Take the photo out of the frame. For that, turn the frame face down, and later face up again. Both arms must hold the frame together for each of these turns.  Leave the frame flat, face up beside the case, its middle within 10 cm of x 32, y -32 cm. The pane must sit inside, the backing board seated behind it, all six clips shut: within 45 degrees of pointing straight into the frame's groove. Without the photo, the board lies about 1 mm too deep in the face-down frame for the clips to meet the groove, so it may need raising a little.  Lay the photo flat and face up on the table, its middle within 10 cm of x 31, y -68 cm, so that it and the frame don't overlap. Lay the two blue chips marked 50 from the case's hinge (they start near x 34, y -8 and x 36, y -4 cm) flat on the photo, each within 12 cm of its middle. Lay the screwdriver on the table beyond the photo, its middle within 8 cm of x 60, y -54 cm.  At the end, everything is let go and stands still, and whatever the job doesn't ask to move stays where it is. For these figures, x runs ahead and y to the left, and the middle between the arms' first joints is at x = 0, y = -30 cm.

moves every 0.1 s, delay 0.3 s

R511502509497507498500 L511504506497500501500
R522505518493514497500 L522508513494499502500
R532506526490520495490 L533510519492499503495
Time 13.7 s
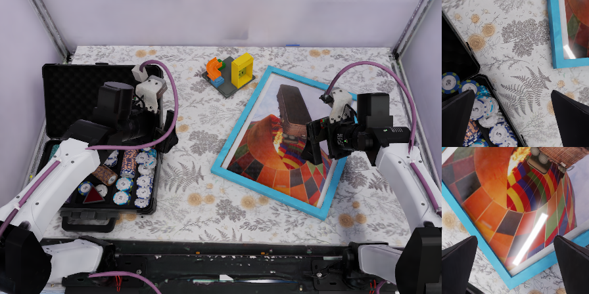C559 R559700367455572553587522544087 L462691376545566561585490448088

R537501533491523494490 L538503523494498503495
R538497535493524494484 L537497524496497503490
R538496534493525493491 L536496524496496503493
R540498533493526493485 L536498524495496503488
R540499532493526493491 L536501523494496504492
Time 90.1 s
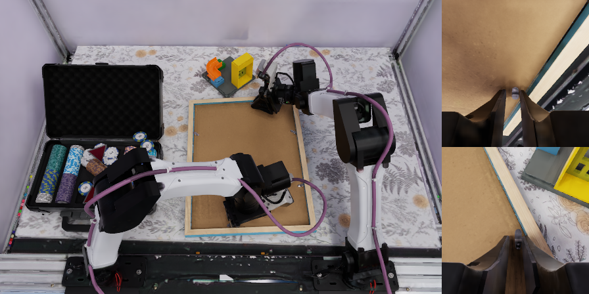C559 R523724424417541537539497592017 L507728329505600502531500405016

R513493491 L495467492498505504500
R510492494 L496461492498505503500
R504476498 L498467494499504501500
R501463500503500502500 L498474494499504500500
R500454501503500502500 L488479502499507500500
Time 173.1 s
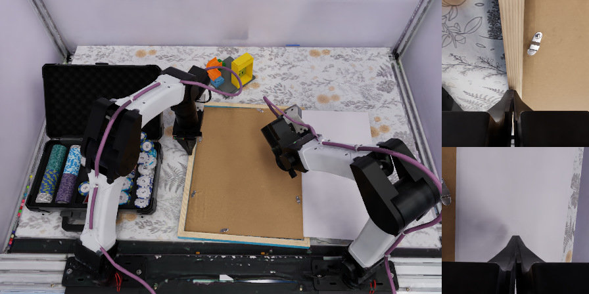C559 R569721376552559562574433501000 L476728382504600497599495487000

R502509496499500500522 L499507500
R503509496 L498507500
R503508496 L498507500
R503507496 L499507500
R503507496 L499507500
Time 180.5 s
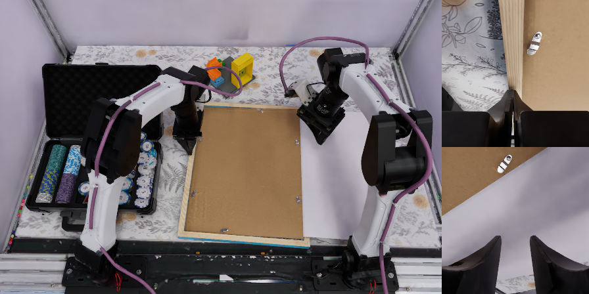C559 R569712382479598504567511573035 L476728382504600497599495487000

R516503496503524517500 L498507500
R516503497503523517500 L498507500
R516503498504523518500 L499507500
R517503498505523518500 L499507500
R517503498505523518500 L499507500
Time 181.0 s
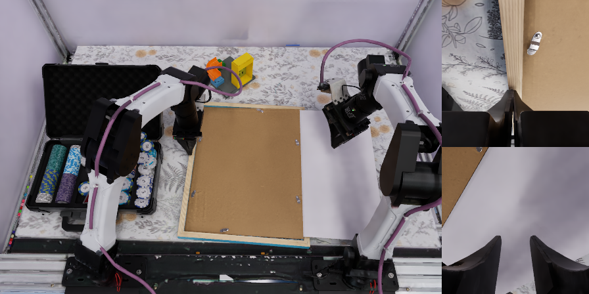C559 R578711378467593514583521552035 L476728382504600497599495487000

R518502499506522518500 L499507500
R518501500507522518500 L499507500
R519501500508522518500 L499507500
R519501499508522518500 L499507500
R520500500509521518500 L499507500
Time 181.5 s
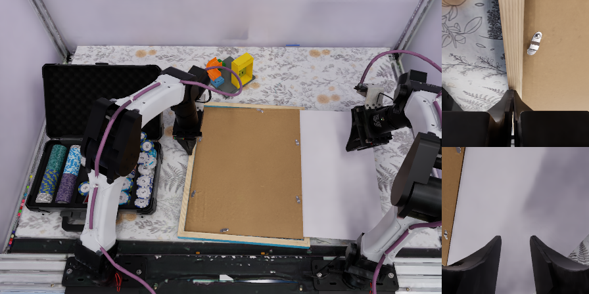C559 R588710374458585530590535527035 L476728382504600497599495487000

R520500501510520518500 L499507500
R520502501511519518500 L499507500
R518503501511518516500 L499507500
R513503503510514514500 L499507500
R510502504508509510500 L498507500
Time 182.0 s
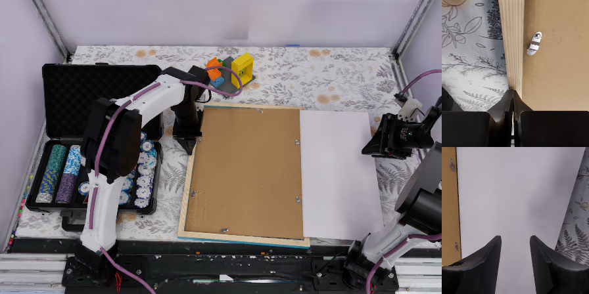C559 R599711370456573552586551501035 L476728382504600497599495487000

R509501505507505508500 L498507500
R508503504506504507500 L499507500
R507506502505503506500 L499507500
R505508501504503506500 L499507500
R504510500503502507500 L499507500
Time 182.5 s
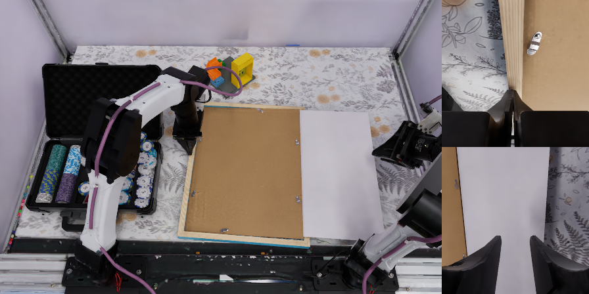C559 R605711369458565563580559493035 L476728382504600497599495487000

R505510500503502507500 L499507500
R503510500502501506500 L499507500
R500511501501500506500 L498507500
R498511502501499505500 L499507500
R497511502501499505500 L499507500
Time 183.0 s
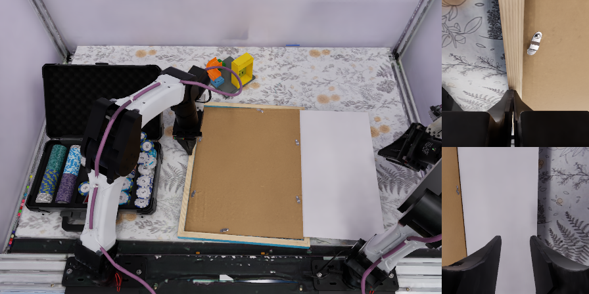C559 R608710368460562567579561491035 L476728382504600497599495487000

R498511502501499505500 L499507500
R498511502501499505500 L499507500
R498510501500500504500 L498507500
R499506500 L499507500
L499507500
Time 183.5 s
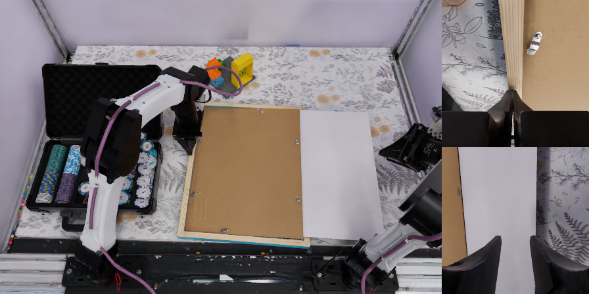C559 R608712369458560568577563492035 L476728382504600497599495487000

L499507500
L499507500
L499507500
L499507500
L499507500
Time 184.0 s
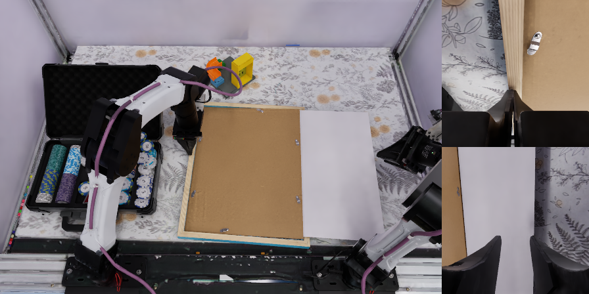C559 R607713369457559568576565492035 L476728382504600497599495487000

R499511498 L498507500
R499523496 L499507500
R499522496 L499507500
R501523497 L499507500
R503519500 L499507500
R503515501 L498507500
R499512501501499500500 L499507500
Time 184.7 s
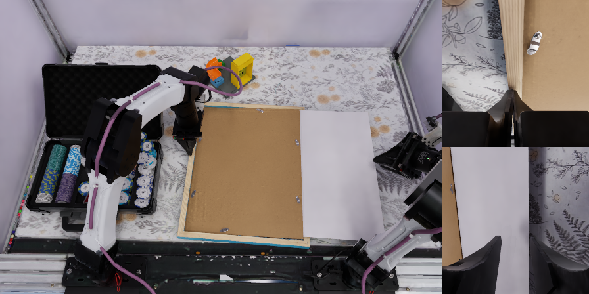C559 R606719367456560567575566490035 L476728382504600497599495487000

R497508501502499503500 L499507500
R492506502502499506500 L499507500
R489505501502499509500 L498507500
R488503502502499510500 L498507500
R488501502502500510500 L499507500
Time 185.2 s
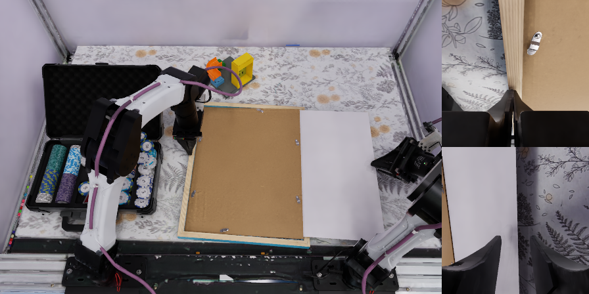C559 R606724367455558568573567491035 L476728382504600497599495487000

R488500502501500510500 L499507500
R487500502501500511500 L499507500
R489499502501500510500 L499507500
R491500502500500507500 L499507500
R494499501500500505500 L499507500
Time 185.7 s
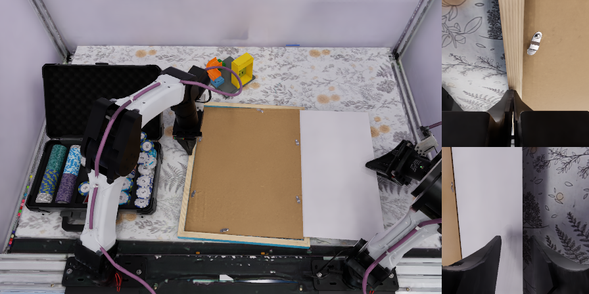C559 R602725367449552569566575493035 L476728382504600497599495487000

R496499501 L499507500
R497499501 L499507500
R496500501 L499507500
R497500500 L498507500
L498507500
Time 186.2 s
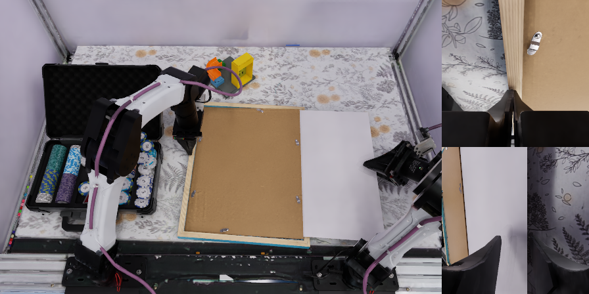C559 R601725368447548570562578493035 L476728382504600497599495487000

L498507500
L499507500
L499507500
L499507500
L499507500
L499507500
L499507500
L499507500
L499507500
R500490500500500502487 L499507500
R500480500500500504487 L498507500
R498468501501500506486 L499507500
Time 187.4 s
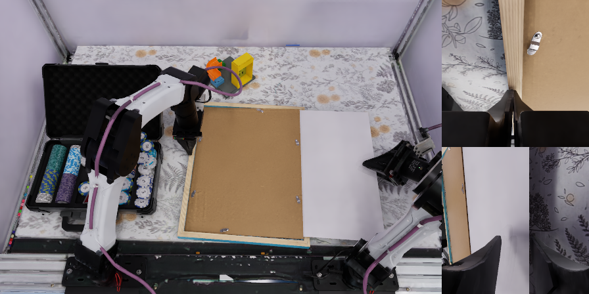C559 R600724368446548570561579493035 L476728382504600497599495487000

R499458502502500507495 L499507500
R497450503503500507491 L499507500
R495446503504500507494 L499507500
R493445502504500508492 L498507500
R491446502504500509500 L499507500
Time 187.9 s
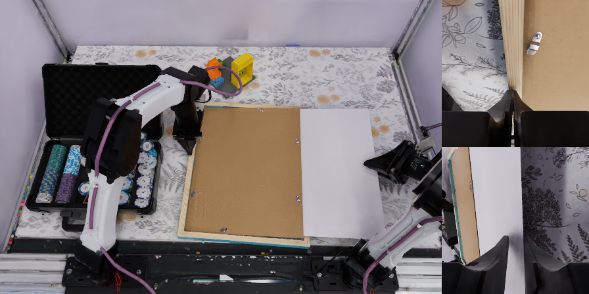C559 R599719367443545568555583491017 L476728382504600497599495487000

R489447501503500507488 L499507500
R488447501503500505491 L499507500
R491459501502500502494 L499507500
R498476501501500497500 L499507500
R502488501500501496500 L499507500
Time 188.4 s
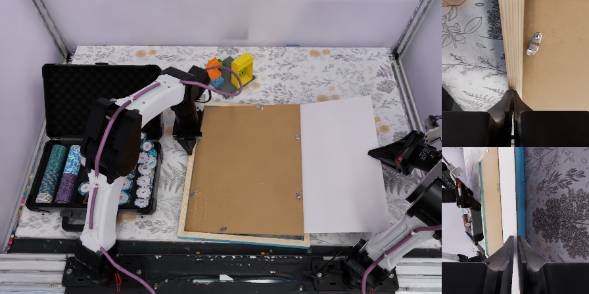C559 R595702368438535570544590494003 L476728382504600497599495487000

R504491501500501497500 L498507500
R504491501500501497500 L498507500
R504491501500501497499 L499507500
R503492501500501497499 L499507500
R502494500500501497499 L499507500
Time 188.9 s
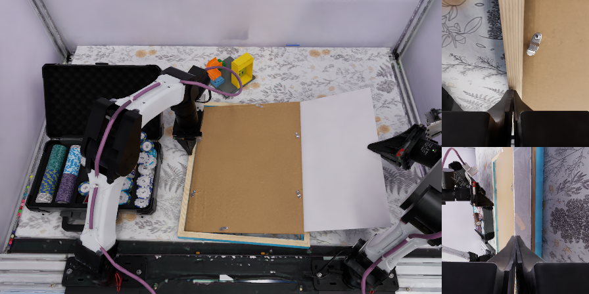C559 R594699368437534570544590495001 L476728382504600497599495487000

R502496500 L499507500
R502499500 L499507500
L499507500
L498507500
L498507500
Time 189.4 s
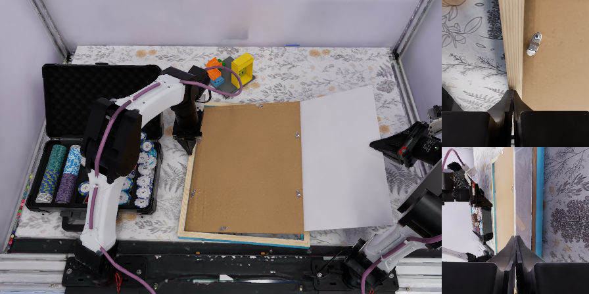C559 R594696368439536570547588496001 L476728382504600497599495487000

L499507500
L499507500
L499507500
L499507500
L499507500
R497492500499500496499 L499507500
R494482500499500491499 L499507500
R492472500498500487499 L498507500
R489466499499500483499 L499507500
R489466499498500483499 L499507500
R488469498497501484499 L499507500
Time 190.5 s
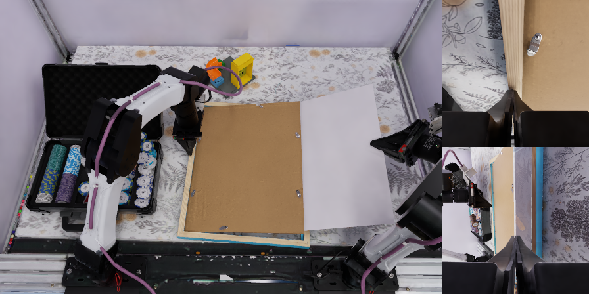C559 R594693369441540570552586495001 L476728382504600497599495487000

R490470498497501484499 L498507500
R492470497497501484499 L498507500
R496469496497501483499 L499507500
R499469496497501483499 L499507500
R500470495496500482499 L499507500
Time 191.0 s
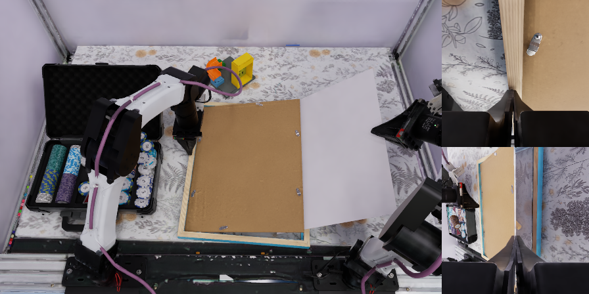C559 R590679369452554569570571494001 L476728382504600497599495487000

R499472494496500482499 L499507500
R498475496495499481499 L499507500
R497479498495499481499 L499507500
R499484504495499479499 L499507500
R505490510495499477499 L499507500
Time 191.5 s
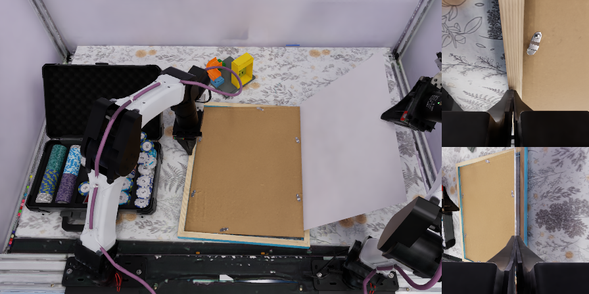C559 R592667370466564569584553492001 L476728382504600497599495487000

R509495514495500476499 L499507500
R511497515496500475499 L499507500
R510498514497499474499 L498507500
R509498513498499473499 L498507500
R508500512499499472499 L499507500
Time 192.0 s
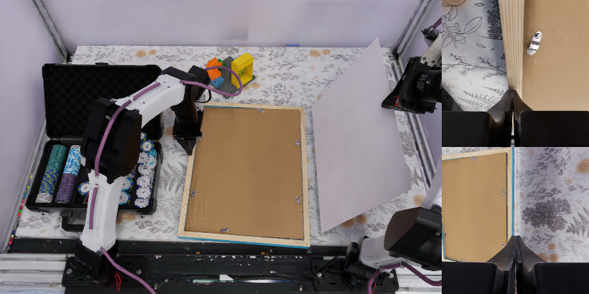C559 R589658372482574565595529493001 L476728382504600497599495487000

R509502510499499472499 L499507500
R509505510500499471499 L499507500
R511506511501499471499 L498507500
R510510511502498470499 L499507500
R510513511503498470499 L499507500
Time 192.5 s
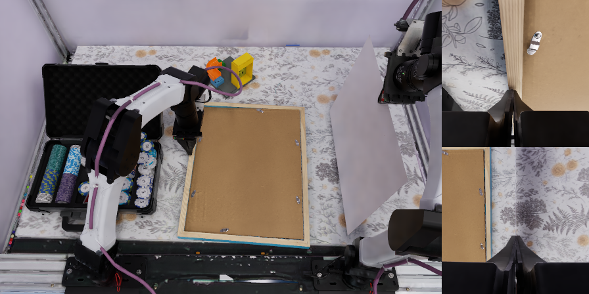C559 R587658374501579561600503495001 L476728382504600497599495487000

R509512511505499470499 L499507500
R509514509504499470499 L499507500
R508518510504500470499 L499507500
R507521510503500470499 L499507500
R505524509503501470499 L499507500
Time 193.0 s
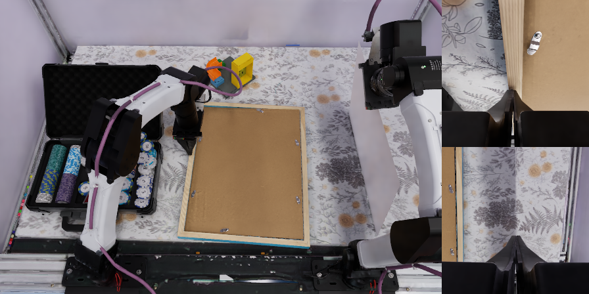C559 R585664375520578560597475500001 L476728382504600497599495487000

R504526508503501470499 L499507500
R504530506503501470499 L498507500
R504533504503502471499 L498507500
R502538504503502473499 L499507500
R500540504503501476499 L499507500
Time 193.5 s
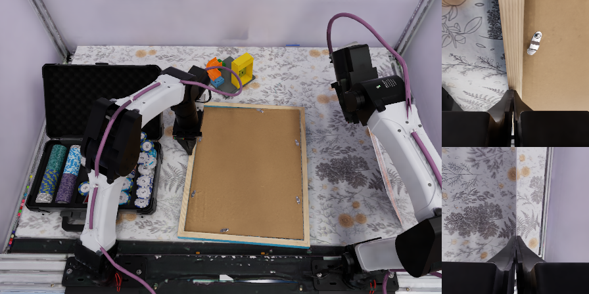C559 R583675376541568561584446503001 L476728382504600497599495487000

R499541506503501478499 L499507500
R493543507503501484499 L499507500
R487544507503501490499 L499507500
R483544506503500495499 L499507500
R480547504504500499499 L499507500
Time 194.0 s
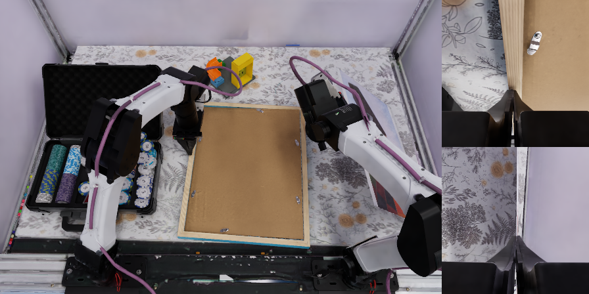C559 R582689376559553561565424504001 L476728382504600497599495487000

R478550503504501502499 L499507500
R477555503504501506499 L498507500
R478557504504501509499 L498507500
R482550503504501511498 L498507500
R483546502504500515497 L499507500
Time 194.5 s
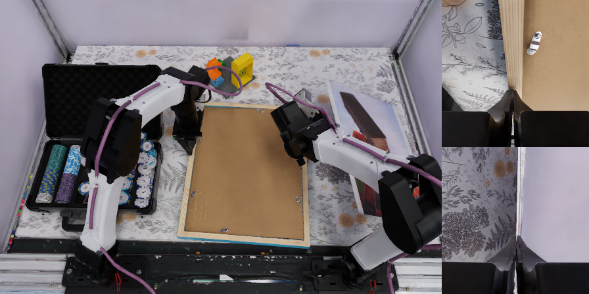C559 R577700376566544561552415504002 L476728382504600497599495487000

R484543502504500518496 L499507500
R485538502504500518496 L499507500
R484540503503500522495 L499507500
R483541503503499524495 L499507500
R482542503502499526494 L499507500
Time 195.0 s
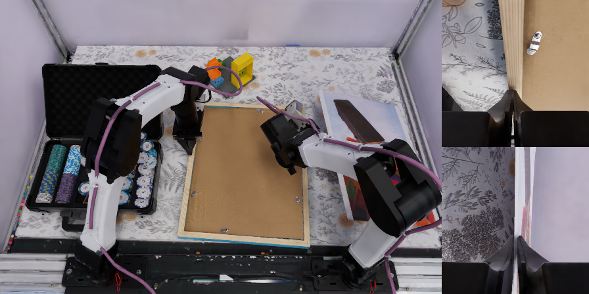C559 R576709376567542561551414503006 L476728382504600497599495487000

R481539504502499525494 L499507500
R481537505502499525493 L499507500
R480537505502499526492 L498507500
R480539505502498526492 L499507500
R480539505502498527491 L499507500
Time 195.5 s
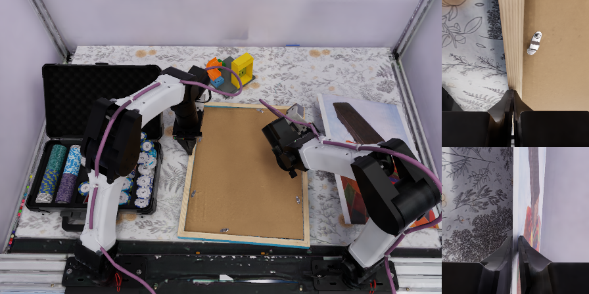C559 R576713376566545561555417502008 L476728382504600497599495487000

R479538505503498527490 L499507500
R479533505503498525490 L499507500
R479529506503498523490 L498507500
R479526506503499522490 L499507500
R479526506503499522490 L498507500
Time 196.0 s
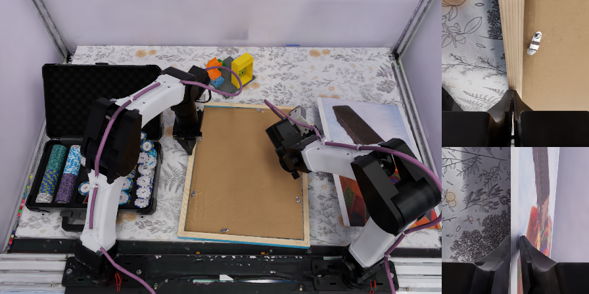C559 R576717375562550560561421502012 L476728382504600497599495487000

R479525506503499522490 L499507500
R479525506503499522490 L499507500
R479524506503498520490 L499507500
R480519506503498517486 L499507500
R482514506503498514485 L498507500
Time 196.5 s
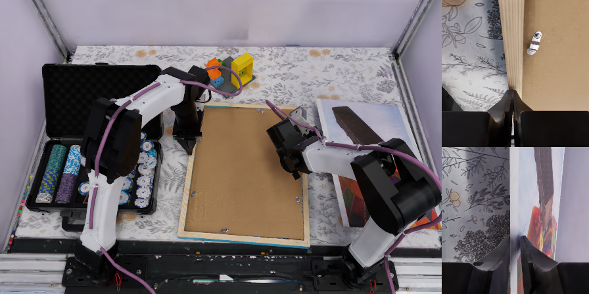C559 R576719375560552560564424502014 L476728382504600497599495487000

R484510506502498512484 L499507500
R487505507502498509483 L499507500
R490502506502498506482 L499507500
R494499504501498502490 L498507500
R498498502 L499507500
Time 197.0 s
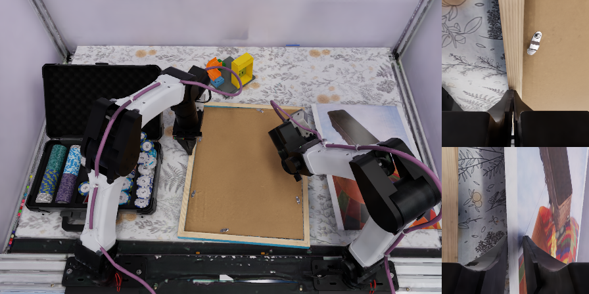C559 R573724376553559561574433500020 L476728382504600497599495487000

R501497501 L499507500
R502497501 L499507500
R502497501 L499507500
R502497501 L499507500
R502497501 L499507500
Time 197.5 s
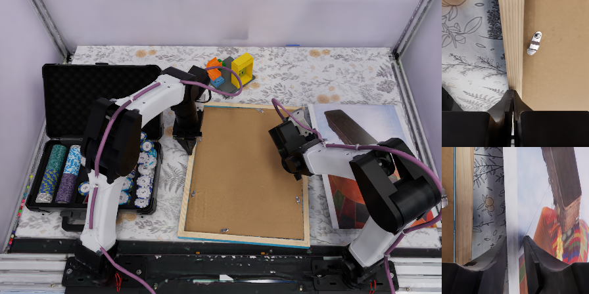C559 R571725377550560562577436500020 L476728382504600497599495487000

R502497501 L498507500
R502497501 L498507500
R502497501 L499507500
R502497500 L499507500
R502497500 L499507500
R502497500 L498507500
R502497500500500498514 L499507500
R502497499500500498511 L499507500
R502497499500500498510 L499507500
R509496496498502494500 L499507500
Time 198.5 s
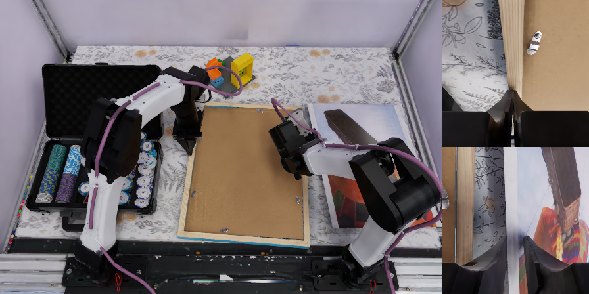C559 R571725377550560562577436501021 L476728382504600497599495487000

R511495494498502492500 L498507500
R511496494498502492500 L499507500
R511497493498502493500 L499507500
R509497494498501494500 L499507500
R496496496498501495500 L499507500
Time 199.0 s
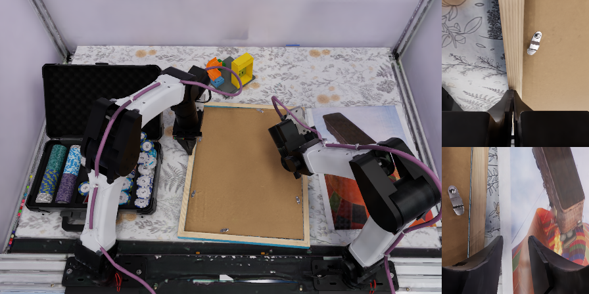C559 R569725378546561564580440500031 L476728382504600497599495487000

R483494498499500497500 L498507500
R473491500 L499507500
R472491499 L498507500
R479483496 L499507500
R484475495499503499500 L499507500
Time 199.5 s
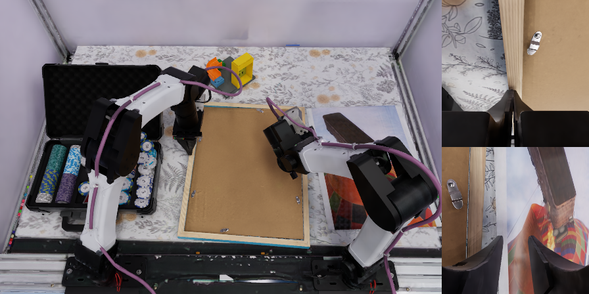C559 R565723378549560564576435502031 L476728382504600497599495487000

R493480494499503499500 L499507500
R499490496492500497500 L499507500
R504500496485496496500 L498507500
R502503499480492495500 L499507500
R500507501476488496500 L499507500
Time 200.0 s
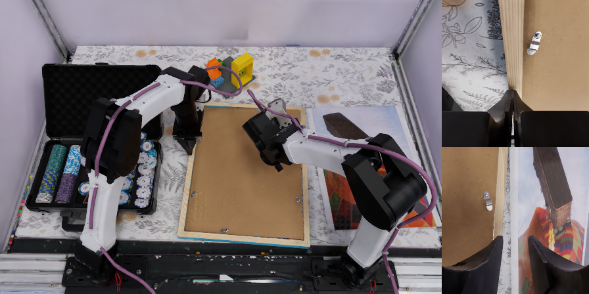C559 R557715379549560564576435502031 L476728382504600497599495487000

R501511500473486497500 L499507500
R500512499471485498500 L499507500
R498512499471484499500 L498507500
R497511499471483500500 L499507500
R497512498471483501500 L498507500
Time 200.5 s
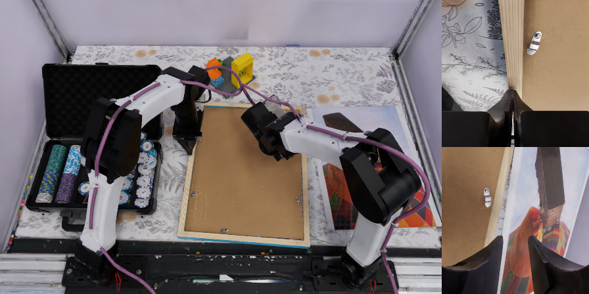C559 R557714380547569555570433524031 L476728382504600497599495487000

R497511498472482501500 L499507500
R497511498472482503504 L499507500
R497511498472481504500 L499507500
R497511498473481505500 L499507500
R496511497473481506500 L498507500
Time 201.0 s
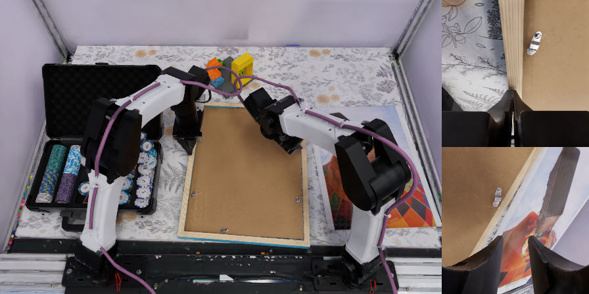C559 R556716383540582542562442554032 L476728382504600497599495487000

R495511496473480507500 L499507500
R494511496474480509500 L499507500
R495510496475479510500 L499507500
R495510496475479511500 L499507500
R494510496476479512500 L498507500
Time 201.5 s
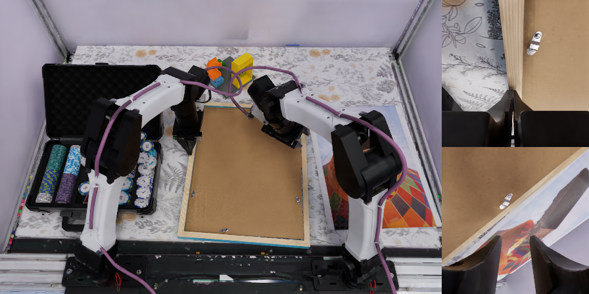C559 R555717386530592526550461578034 L476728382504600497599495487000

R493510497476479514500 L499507500
R492510496478481514500 L498507500
R492509497480483514500 L499507500
R492508496483485513500 L499507500
R493507493487490511500 L499507500
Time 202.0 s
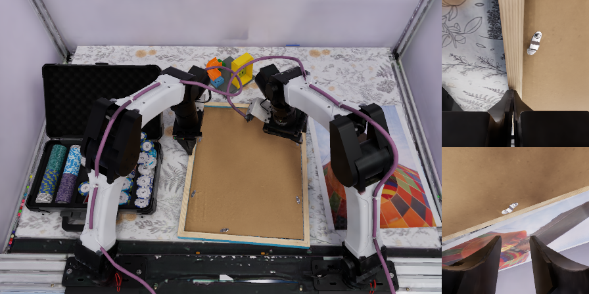C559 R554718388518598511533484593034 L476728382504600497599495487000

R494506491490493509500 L499507500
R495505491492496507500 L498507500
R495505492494498506500 L499507500
R496505493494499506500 L499507500
R496505494495500506500 L499507500
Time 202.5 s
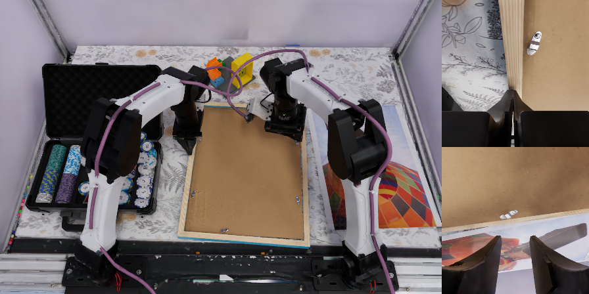C559 R553719389511599503522495597034 L476728382504600497599495487000

R497505494495500505500 L499507500
R498504496497500504500 L498507500
R498502497498500502500 L499507500
R498501498 L498507500
L499507500
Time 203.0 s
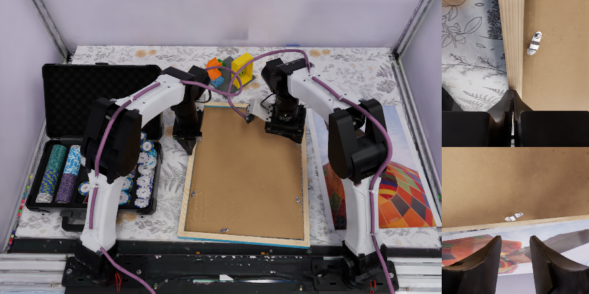C559 R553720388507600499522499598034 L476728382504600497599495487000

L499507500
L499507500
R499505501 L500500500500498504514
R497510501 L501494501500497507510
R498516502 L500494501500497507536
R499519501 L500494500500497506527
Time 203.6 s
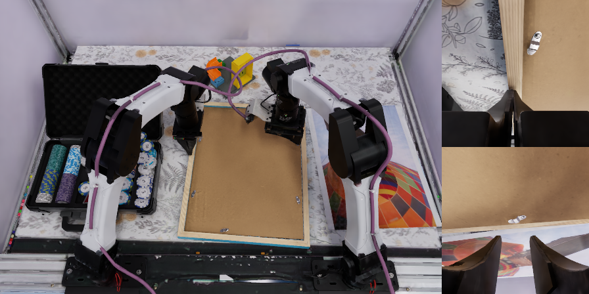C559 R552720388505600498522501598034 L476728382504600497599495487001

R500516501 L502494500501498504520
R500515501 L504497498
R499513503 L505496500502498501500
R499513502 L504494501503498500500
R500511501 L504497501503498500500
